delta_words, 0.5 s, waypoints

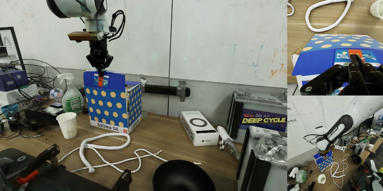R -195 150 695, -3 100 0, -93 -2 38, 0. Camera 451, -1 35 94, 100 2 0

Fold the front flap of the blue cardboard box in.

R right 16 down 25 away 46 cw 1 tipright 1
